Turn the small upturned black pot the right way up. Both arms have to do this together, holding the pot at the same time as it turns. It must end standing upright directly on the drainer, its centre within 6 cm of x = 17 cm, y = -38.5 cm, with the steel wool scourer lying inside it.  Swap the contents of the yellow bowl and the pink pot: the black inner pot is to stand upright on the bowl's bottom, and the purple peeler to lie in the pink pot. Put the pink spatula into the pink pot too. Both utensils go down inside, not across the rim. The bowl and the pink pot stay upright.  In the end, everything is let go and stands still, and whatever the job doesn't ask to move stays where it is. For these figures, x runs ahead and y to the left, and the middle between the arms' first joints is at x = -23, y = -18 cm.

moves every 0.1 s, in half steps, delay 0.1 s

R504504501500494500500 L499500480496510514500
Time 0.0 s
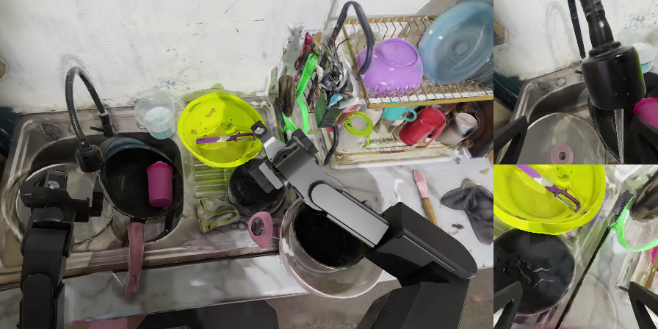C563 R533664334493582557574466558099e606637271 L419663318487536593596529502099e408684207

R506506503500484500500 L497498461490518527500
R518510505500484500491 L490498444489520535500
R525514508500488500491 L496494445491522533500
R527520510498490498490e524466489 L504496446490524531493
R531524512496492497495e521466491 L503496448489524533493
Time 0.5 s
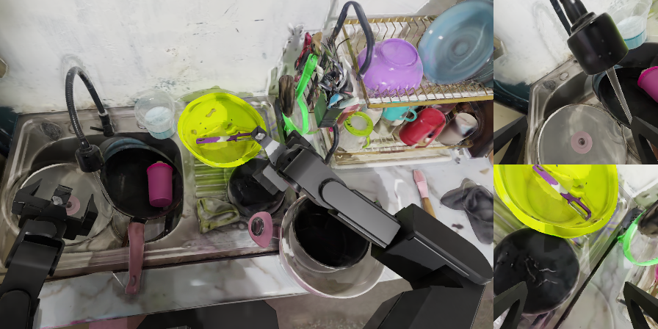C563 R532665333481580556565468569089e609634268 L417664310492541591585550485097e396678200

R530522514497490493493 L510494455491524533495
R527510520500490498495 L516496460492526531500
R526512518498488498492 L523494467494526529500
R532514519499490496495 L526496471494526529500
R529512522500490498493 L536494477494528529500
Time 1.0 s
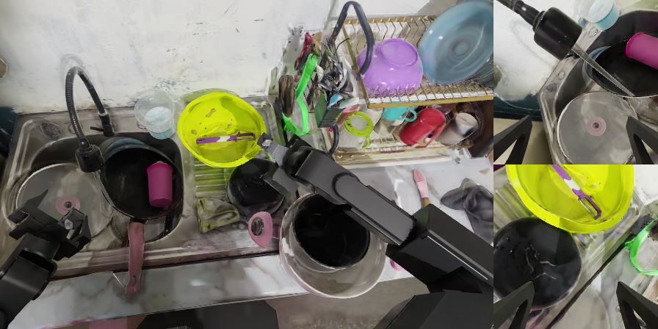C563 R534668333472581552554469578076e613628266 L420664301500548588563568463091e381668197

R527514520498490498495 L536488485496530530500
R529514520498492498492 L535478493500530530494
R527512520500490500495 L535480493500528530494
R530514518500490498493 L538484491500528528500
R531514521498490498495 L538482491500530528500
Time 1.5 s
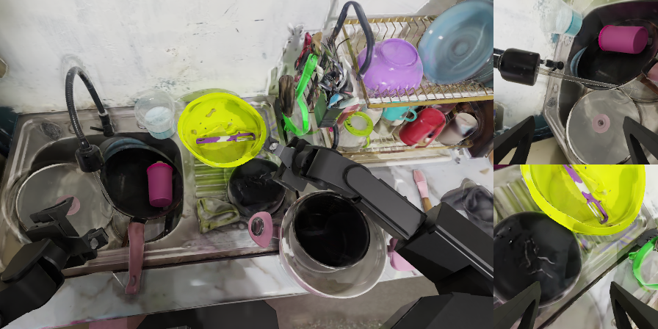C563 R536671334463580547543470585063e615625264 L429665297508556583531577445085e373661204

R529514522498490498492 L536484491500530528500
R531512525500492498495 L535482493500528528500
R531514521500490498493 L541486496500530526495
R533514521501490496495 L542486500502532527495
R533514525501490496492 L544490502503532525500
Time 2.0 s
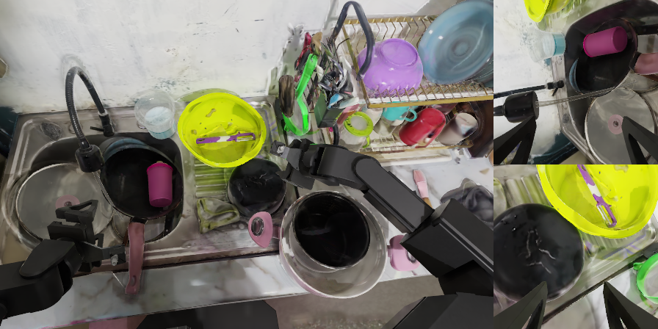C563 R538673335455579540530471591051e616623264 L437664295513562578495579438081e370656217

R531514525501490496495 L550490505505534521500
R533516525501492496493 L555492508505534519500
R529516522498490498495 L555494510505532519500
R527514522498490498492 L555494514505532521500
R529514526500490498495 L552498515503532521500
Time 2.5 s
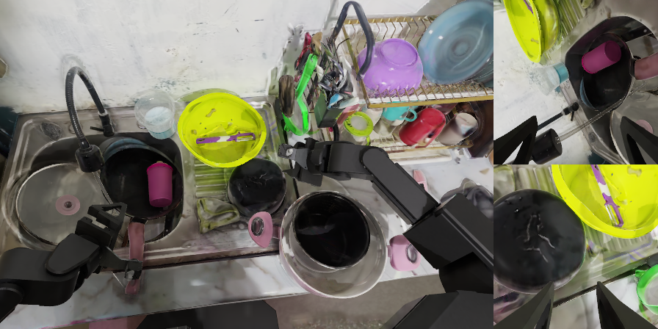C563 R541676336449579533517471594038e616622265 L449664294522565573460574446080e372653233

R521518523500488500494 L552498515503532519496
R517522523500490500500 L550498515505532521500
R515524520498488500494 L552498515505534521500e516450585
R516524518498488500500 L554496516505534519500e516438589
R515526520500490500495 L542498516505532525500
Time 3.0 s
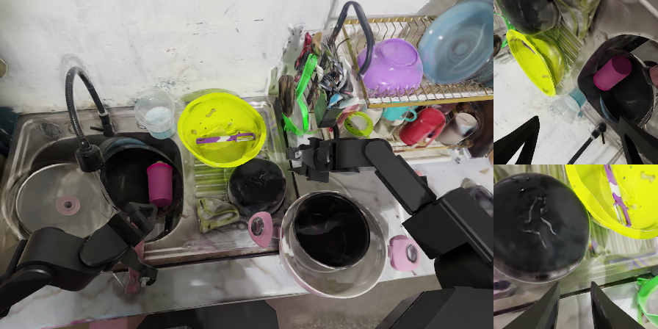C563 R544679337443578526503470595027e614622268 L461665296531569566433565464076e378648251

R514528516498488500500 L547502513503532523500
R512530514498488498495 L557502512503534521500e537438584
R512528518500488500500 L551500513505532521500e530414585
R510528514498486500495 L541504522509534523500
R512530514496488497500 L544514518507536519500
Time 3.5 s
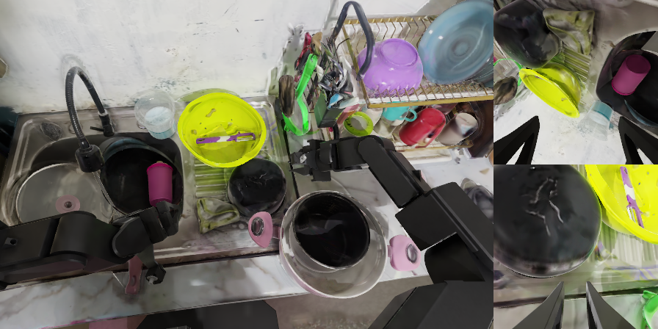C563 R545686338439577518489469595019e612623271 L472667299535574558414549489076e384632270

R510526514498488500495 L540524514505536519500
R510526512498488500500 L536526519507536519500e539406556
R513526510498490498495 L533528525512536518500e542412548
R508522511498488498500 L526532528514536518500
R507518509498486500500 L525538524510536518500
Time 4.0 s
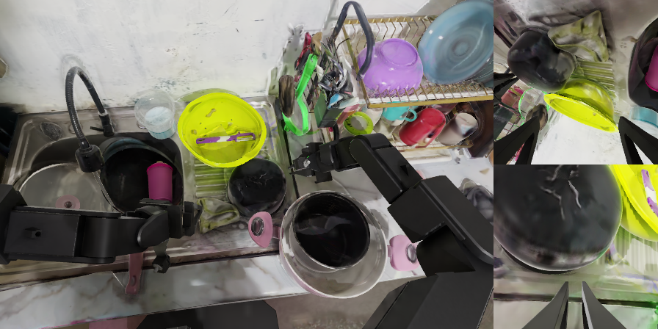C563 R547692338436576508475470592011e609623275 L482672304543575551410537522076e393612283

R507516509498488500500 L526538528510536518500
R507514505498488498500 L528534532512534516500
R507514505499488496500 L525534534512534516500
R505510505500488498490 L526536532512534516506
R503508505500486498490 L525532538514534516506
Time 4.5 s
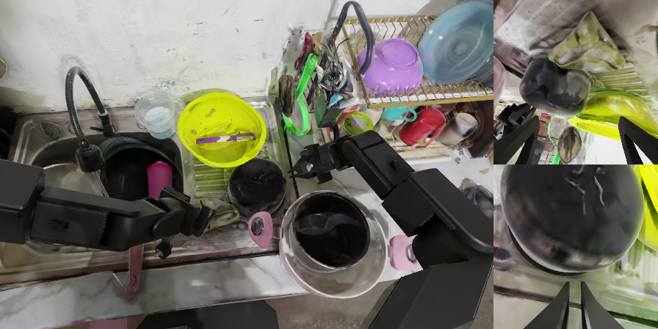C563 R546694337434575498463470588005e606622279 L490681308550576541419524554077e404602290

R507508507499494496500 L527532536512534516506e540500516
R504504513 L527532538514534516500e535512511
R504500513 L526534532509528509505
R507500511 L526536518505526509500
R507500511 L520532515507522511500e520528505
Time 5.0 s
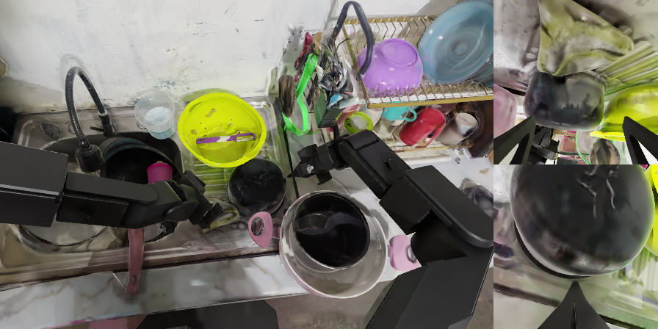C563 R546695336434575494458470585000e605621281 L497688316553578533438510578085e413600294

R507500511 L510518514505510507500e496536497
R503500510 L513516506498504500500
R501500504 L510516503502510502500
L506514515505510505500e498526498
L513514508503512505500e498532498
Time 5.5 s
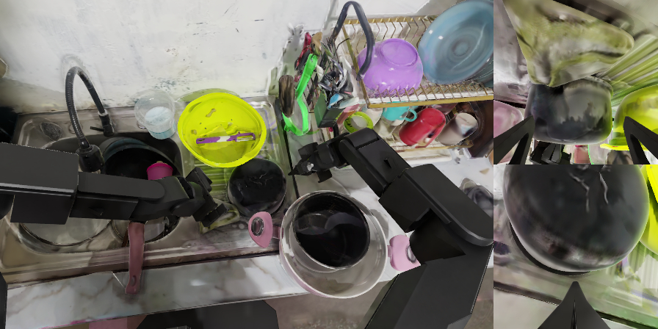C563 R547695337435576495458470586000e604621281 L499692318552580530448502585085e415605294

L518516503498508500500
L509516507501510504500
L511510510504508503500e502522498
L510506501502506502500e498522498
L509506495
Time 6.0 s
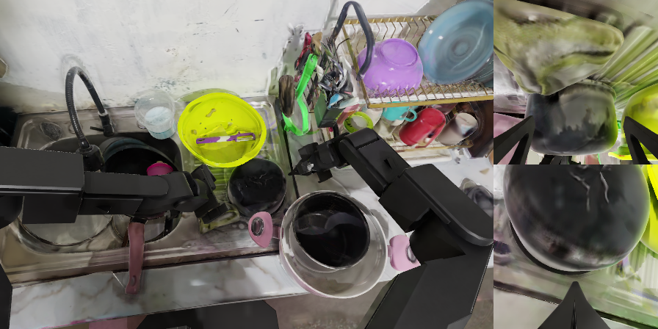C563 R547695337435576495459470586000e604621281 L501694320552581527455499590085e416608294

L500506498
L500506498
L500506498
L501506496
L500504498
hold
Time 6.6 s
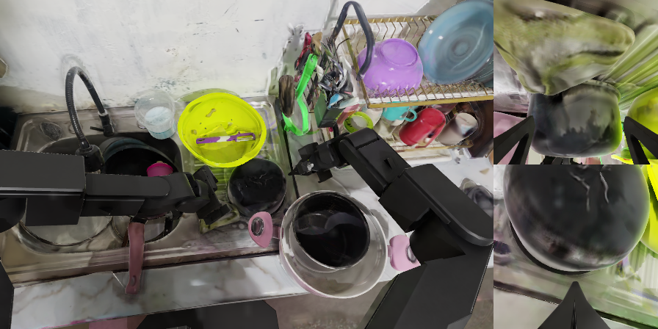C563 R547695337435576495459470586000e604621281 L502695320552581526455500590085e416610294

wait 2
R496510501 L512510504
R490522503 L523520507
R486532502 L535524507
R480538499 L542524502e530540500
R481530489 L534514505e518534499
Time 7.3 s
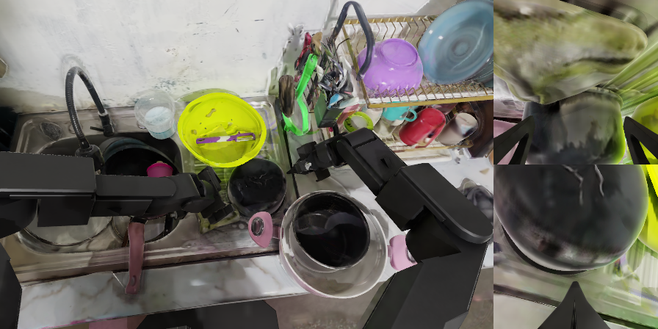C563 R545697339435576496459469586000e603622282 L505699321551582526456500590085e419613294

R484524482 L525506508
R481516477 L521494511
R475512476497494504500 L523488507503500496500
R463506473497490508500 L522488503
R458506470497490508500 L520488499501502496500
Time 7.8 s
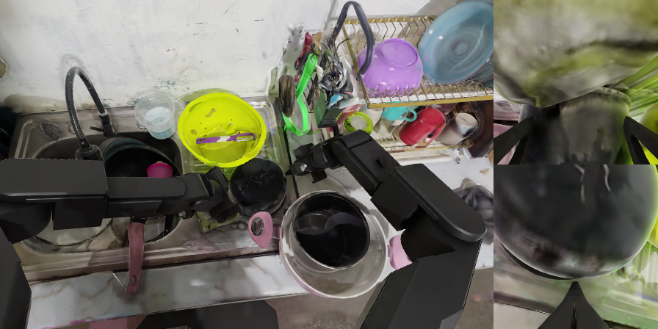C563 R545700339436577497460470587000e601623283 L509700322552581526455500589085e422618294

R458506470497490508500 L523488497e504508499
R462506468497490508500 L516490498e500510498
R458506468497490508500 L518490501501500494500
R452504465497488508500 L514490502
R449504462495486509500 L516490502503502494500
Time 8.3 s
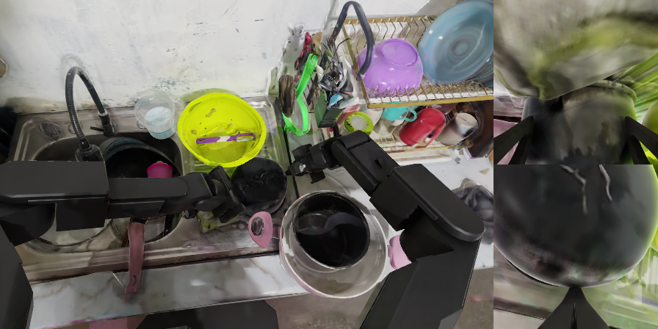C563 R544700339435576496460470587000e601624283 L511700322553581526455501590086e422619294

R443504460494486511500 L518488501503502494500
R439502461496484512500 L520486501503500494500
R439502461496484512500 L520486499501502494500
R439502459496486512500 L520486499501502494500
R441502459494486511500 L520486501503500494500
R439504457494484511500 L520486501503500494500
R441504459496484512500 L520486499501502494500
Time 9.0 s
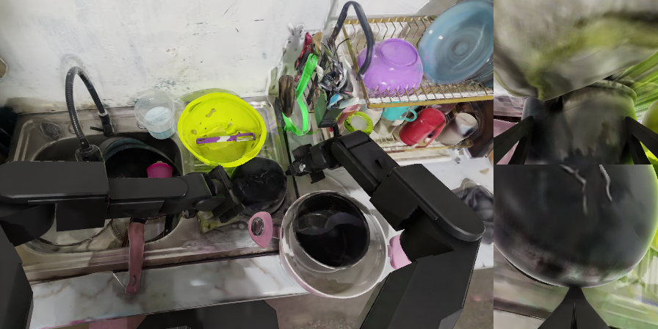C563 R544700339435576497460470587000e601624283 L511700322553581526455500590086e422619294

R441502459496484512500 L520486499501502494500
R441502459494484511500 L520486501503502494500
R441502459495484509500 L520486499503502494500
R439484449491482519500 L515460492508496497500
R434466440488476527500 L510432483514492500500
R427466431488474529500 L502426474516496498500
R419474428490472525500 L493426475519500497500
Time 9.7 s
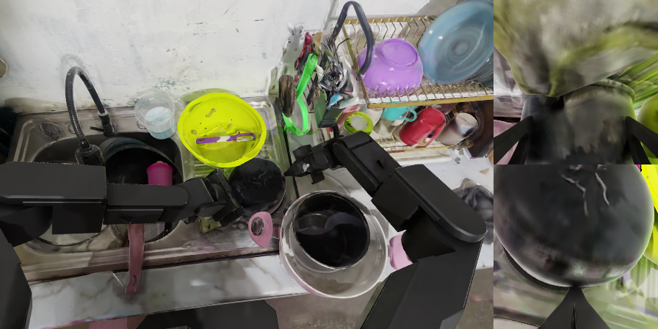C563 R542697336428569491461470587000e602624283 L509697320549581532450496587087e420619293

R401484425490472525500 L482444473521500495500
R390496422489472523500 L472460470521502495500
R383496425491474523500 L463468475515504494500
R383492427493476521500 L461466478511504493500
R408486438495478518500 L481466491509504495500
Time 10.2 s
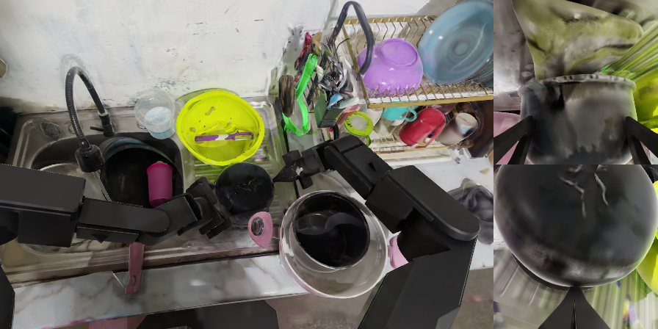C563 R532696330422560483458470586000e600625284 L500691313548576544448485584087e412617291

R411482443497480518500 L487466494507504493500
R413482443497482518500 L486462498509504493500e465488489
R405478440497480518500 L479466493509504493500
R419478446498482516500 L490472499505502493500
R427476447498482516500 L496476497505504493500
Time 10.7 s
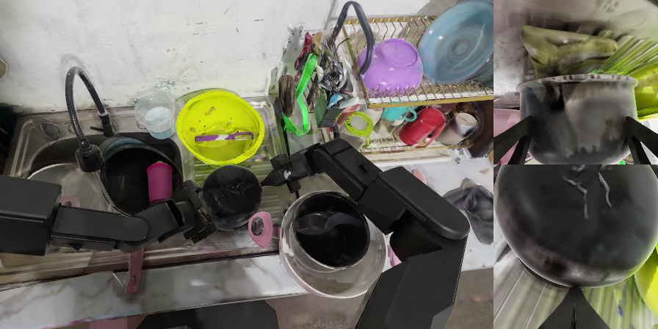C563 R524695328420558481458470585000e598628285 L493688311550573546449483584087e403616288

R429476446498484516500 L498474498505504493500
R423474445500484516500 L495476495503504492500
R425474447500482516500 L494476497503502492500
R426472449500482516500 L494476497505502495500
R428472449500482514500 L496474497505504495500
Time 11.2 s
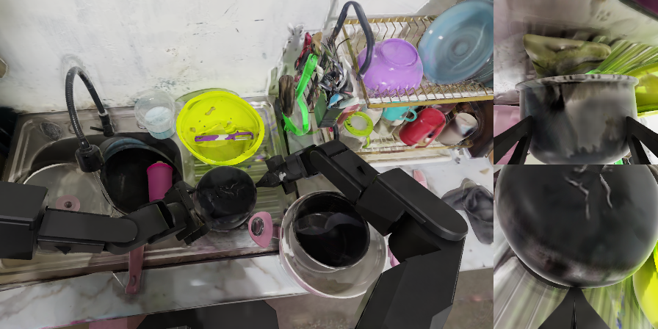C563 R520695327420556482459469586000e598629284 L490687310553571546449484584087e399616286

R431472448500482514500 L498476498505504493500
R434476450498484514500 L502476500505502495500
R438478451498484514500 L506480501
R440480451498484514500 L510480499
R442478451500482514500 L510480501
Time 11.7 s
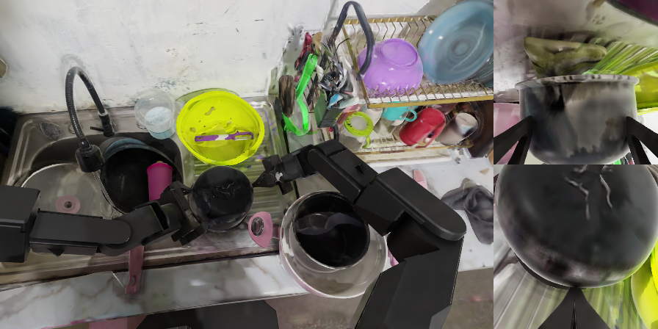C563 R519694326419556482459469586000e598629284 L488686309554570546448484584087e396616285

R442478451500482514500 L510480499
R442480451498482514500 L510480501
R442480451498482514500 L512480502503504496500
R442480451500484514500 L510480501
R444480452500484512500 L510480503
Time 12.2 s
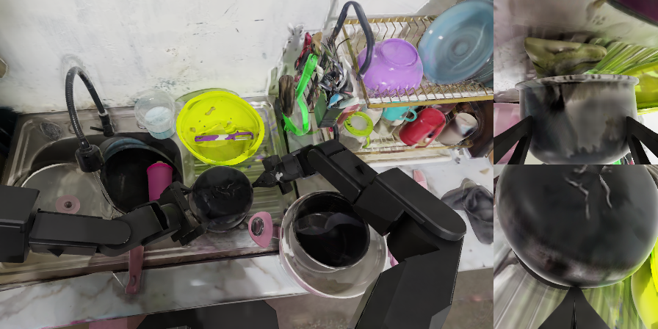C563 R519694326419556481459469586000e598629284 L488686309554570546448484584087e396615285

R444480452498484514500 L512480504
R444476454498482514500 L510480503
R444476454500482514500 L510480503
R444478456500484514500 L512480504
R429466444500486514500 L499472496504506488500
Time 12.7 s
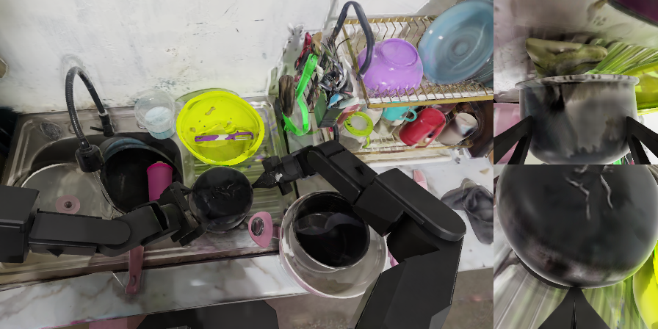C563 R518694326419556481459469586000e598629284 L488686309554570546449484584087e395615284

R417456432502486514500 L486462488503508480500
R402436421506484517500 L472458482500506474500
R404430422508484515500 L480454483498506469500
R420442426506482517500 L497462490499506478500
R425444429504482517500 L502470488493504475500
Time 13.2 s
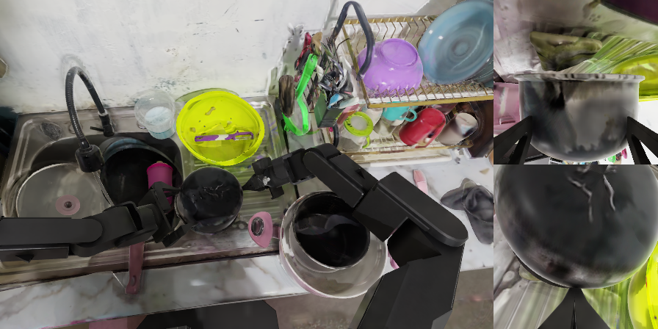C563 R511690322420558486462467586000e599630282 L481681307566561544450492586087e384614276

R427440429504486513500 L501468490487502466500
R426440437506482515500 L501478494493502479500
R433436442506482517500 L505482497491502480500
R437438445506484513500 L513474494484502469500
R437430447508484515500 L508472497484498469500
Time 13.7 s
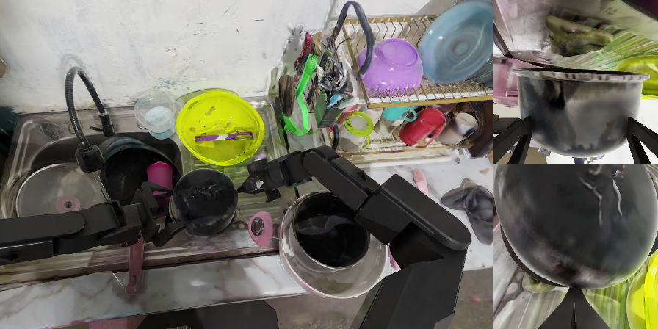C563 R509686320422561489463468587000e600631281 L478678306578550538450511586087e377614270

R441436449508482515500 L513480496485500476500
R442436451508482515500 L517480496489500478500
R442440453506482515500 L516482498494500485500
R442436453508482515500 L517480496492500483500
R444434454508482513500 L519478497485500478500
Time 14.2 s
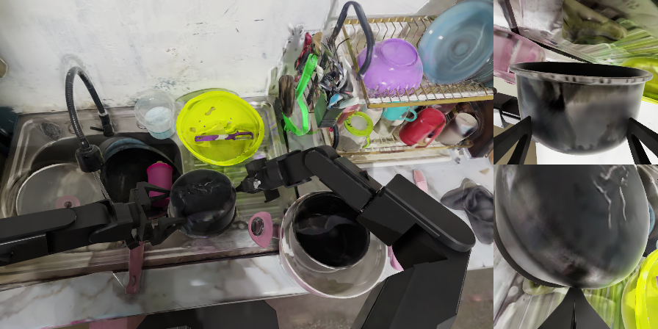C563 R508683319422563491464467587000e601630281 L477676306584541536451529582087e374616267

R444434454508480513500 L519480495487500478500
R444440456508480515500 L519482497496502485500
R444448454506482515500 L519484495499504492500
R444452452506482515500 L519484495501504494500
R444452452506480517500 L519484493501504494500
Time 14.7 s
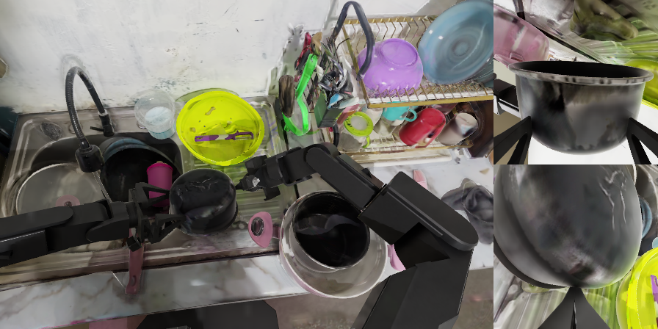C563 R508681320424564493464467587000e602628281 L477675306587536534453539579087e373617266

R444452452506480517500 L521484493501504494500
R444452452506480515500 L521484493501504496500
R444454452506482515500 L521484493
R444452452506482515500 L521482493501504494500
R444452450504480517500 L521482493501504494500
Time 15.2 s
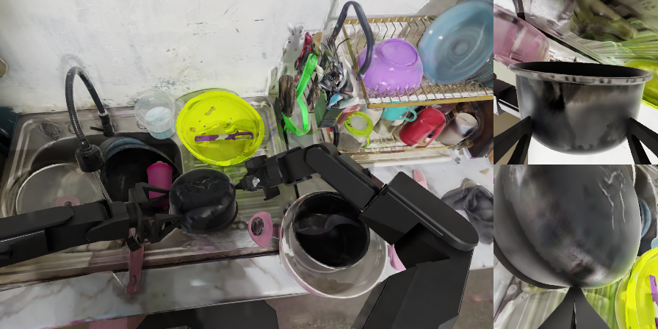C563 R508681320423564493464466587000e602628281 L476675306587536534453539579087e373618266

R444454450504480517500 L521482493501504494500
R444454450504480515500 L521482493501504494500
R446448452506480513500 L523478493490500482500
R448440454508480513500 L525474493480498471500
R450434455510480516500 L527474494480498469500
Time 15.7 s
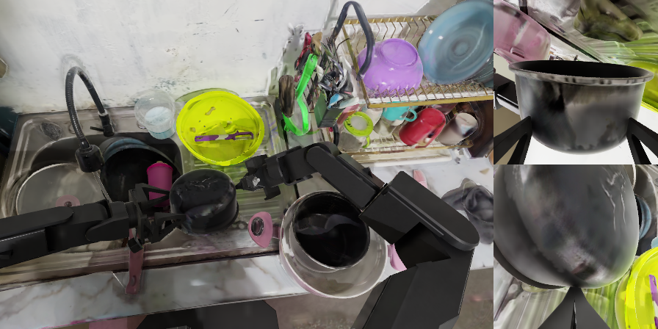C563 R508680320424564493463466587000e602628281 L477675306588533534454547575087e373619265

R452436455510480514500 L531472494480498469500
R454440453508480511500 L535470493478498469500
R456446453507482511500 L537470495478498469500
R460450454505482511500 L543468496478498469500
R464456455505482511500 L547468499476496470500
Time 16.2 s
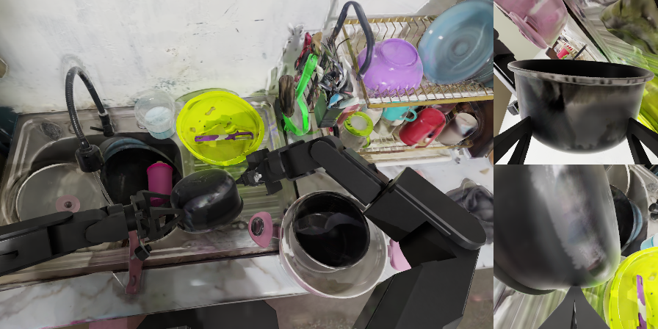C563 R509674321424565495463463585000e603625281 L478674306592519535462572558087e373624263

R464458456505482511500 L546466501478496471500
R464462455503482510500 L544466500478496473500
R464466455503482510500 L542466502475494474500
R466468455501482510500 L544464500477494475500
R466470455500482512500 L547464497475494476500
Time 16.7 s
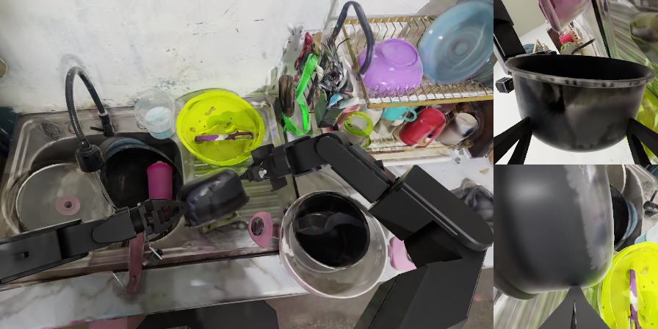C563 R511671322424565496463462585000e604623280 L481672307591511541474590534087e375629263

R465472461500482514500 L549464493473496476500
R461476458500482512500 L543466494488500484500
R456478457501484510500 L537468495501504490500
R455478459500484512500 L535468497503506492500
R454478457498484512500 L533470497503506492500
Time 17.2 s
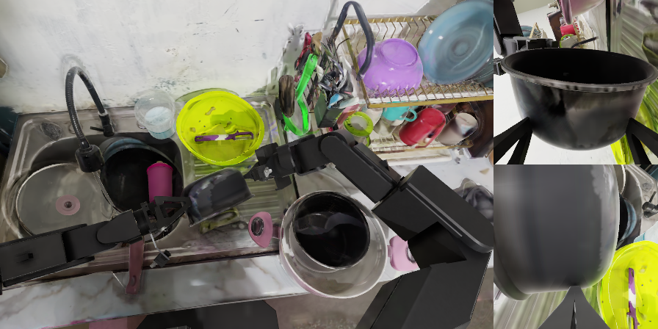C563 R513670323424565496463462585000e605622279 L483672306589510545480596518087e376632262

R454480457499484510500 L533470497503506492500
R454480457498484512500 L533470497503504492500
R454478457500484512500 L533470497503504492500
R454478457500484512500 L533470497503506492500
R454480457499482510500 L533470495503506492500
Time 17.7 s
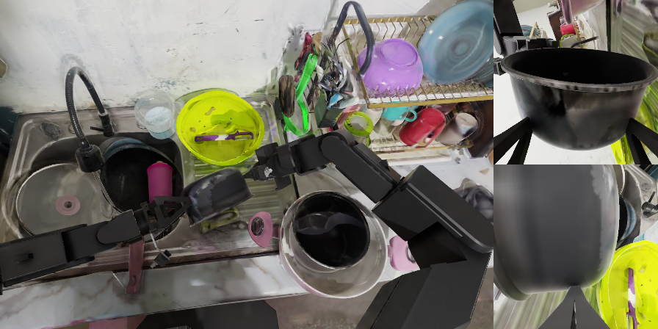C563 R513670323424564496463461585000e605622279 L483672307589510545480596518087e376632262

R454480457499482510500 L533470497503506492500
R453478459500484512500 L533470497503506492500
R453478459500484512500 L533472497503506492500
R454480457501484510500 L533470497503504492500
R461484462498484512500 L538468499492500487500
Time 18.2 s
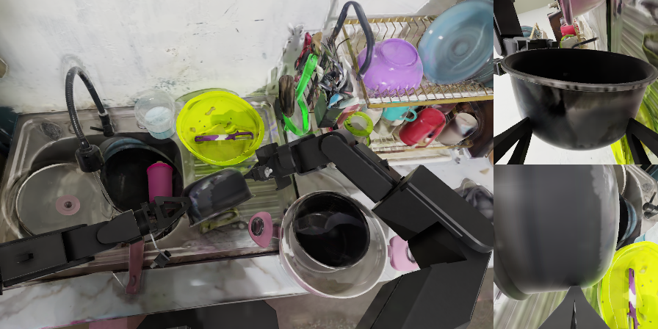C563 R513670323424565496463462585000e605622279 L483672306589510545480596518088e376632262

R470488468496484514500 L547464499478494481500
R476494472494484515500 L553464497475492480500
R479500477494484513500 L558464492475494480500
R475504476494484513500 L555466494474494482500
R471504478496486516500 L553470493474494482500
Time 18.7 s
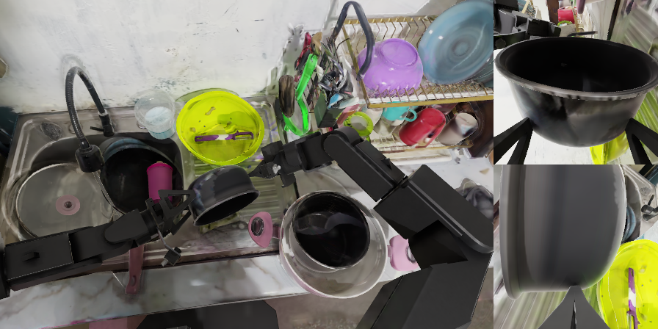C563 R516671325421561493462461584000e606622279 L486672308583513554488599493088e378635263

R467508475494484515500 L553472493474492482500
R468516471492482513500 L554474491474490484500
R465522473492480511500 L556476490474492484500
R463518475494480511500 L556478492475492480500
R463514477495480509500 L555476496478490481500
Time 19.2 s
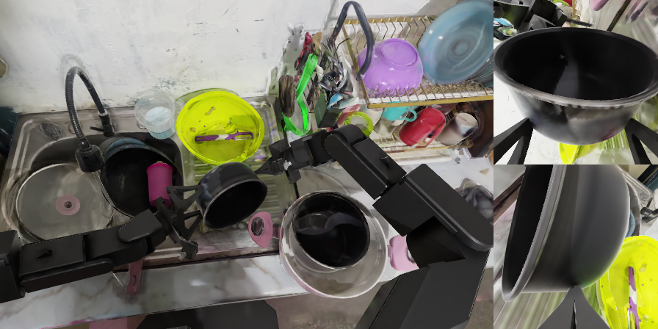C563 R520674328418557489461460583000e605622280 L491674309575523562500594465088e383639265

R463512475497480508500 L555472498482492481500
R459508474497482506500 L551468497488496482500
R456506470497482506500 L544468500492498483500e529526506
R456506470497482506500 L542470500490498482500
R456508468497482506500 L540472506490494482500
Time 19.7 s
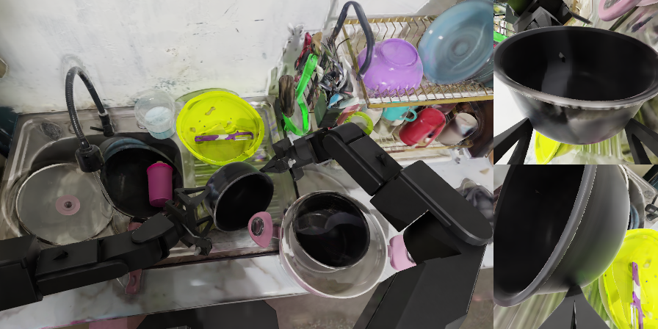C563 R523678330419557486458460581000e603622282 L496677309571528565511586450088e387646265

R458508470499482506500 L540474506492494483500
R454504467497482506500 L535470507496498485500
R453502463495484505500 L527470508501500490500
R449498462497484508500 L521470511505502493500
R449498462497484508500 L521470511505502493500
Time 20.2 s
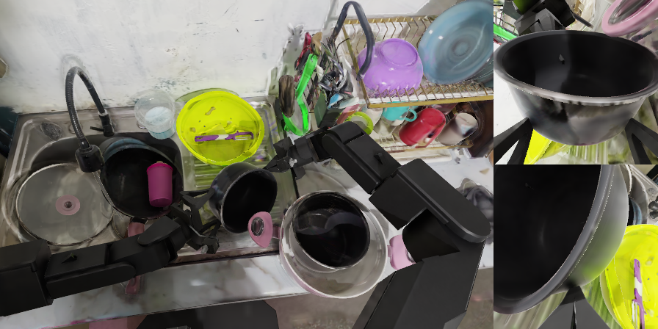C563 R524679331420558485456460581000e602622283 L499678308570529565519581444088e390649264

R449498460497484508500 L521470511505500495500
R449498460497484508500 L521470511505500495500
R449498460497484508500 L521470511503502492500
R449496460495484507500 L521470511503502492500
R449496460495484507500 L519470511505502495500
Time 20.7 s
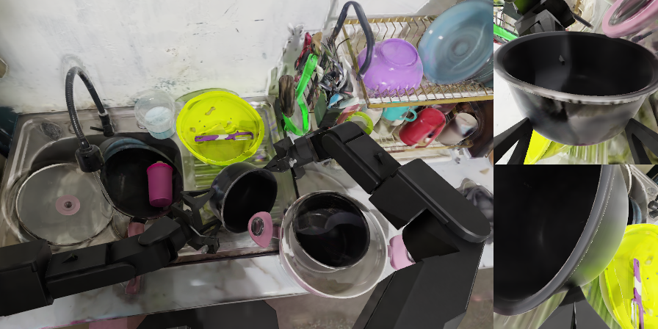C563 R524679331420559486456460580000e602622283 L499678308570529565519581444088e390650264

R449498460495484507500 L518470513505500495500
R449498460497484510500 L518470513505500495500
R455506463497482506500 L528476514494494485500
R462514466498480502500 L538482519483488475500
R466522469498482498500 L543486522480486473500
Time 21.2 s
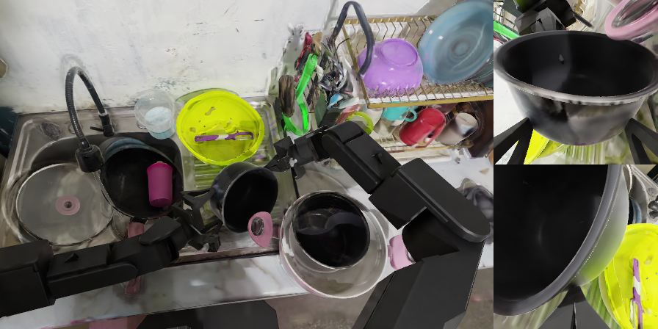C563 R525680332421560485455459579000e602621283 L500678308569529566524577441088e392651263

R464524467498482498500 L541488524482486473500
R462522468500480500500 L537488525482486473500
R462526466498480502500 L535490527478488473500
R460528466498482502500 L530492529478490473500
R460528466498482502500 L528494530480490473500
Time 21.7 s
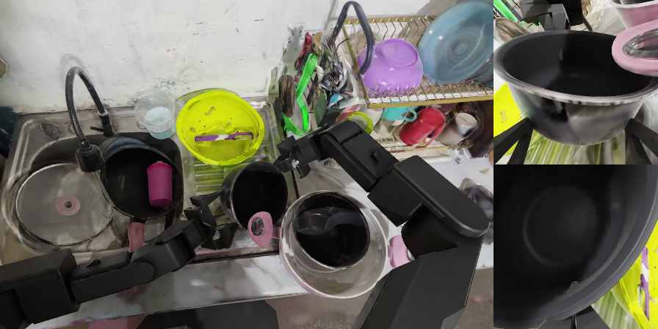C563 R529685335426566487450460577000e601620285 L507683308569532565544553428088e399660260

R458528466498482502500 L528494530479490475500
R460530466498482502500 L528494532479490475500
R458532466497482504500 L527494534480490471500e534528489
R459536464498484502500 L527492534480492469500e534526489
R461542462498484502500 L527488534480492469500
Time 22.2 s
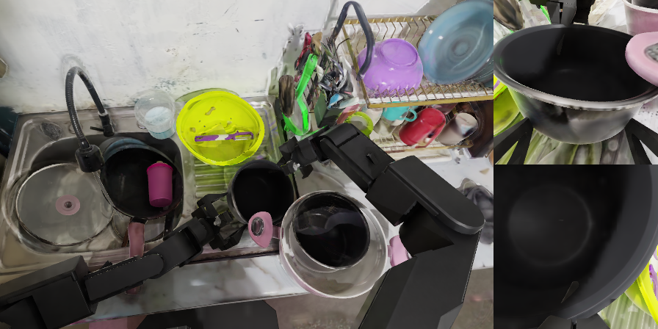C563 R532691337430570489446458573000e600621286 L511690310571534561557524421088e404667256

R462544456496484501500 L523478536488494474500
R464544453492486501500 L524472534493494479500
R465546449490486501500 L522468533495494481500
R465548449490486501500 L520464533497496481500
R465550447490486501500 L517462535499496482500
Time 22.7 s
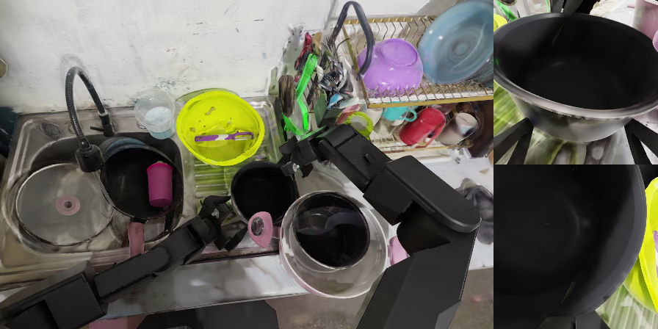C563 R533694340431572491445456571000e599621286 L514696310575534557560502420088e408671253

R467552447490488501500 L517462535499494482500
R469554445490488501500 L519462535499494482500
R470554443488488500500 L520458533500496484500
R468548443488488500500 L515452534506496489500
R466542443488488500500 L513446536510496489500
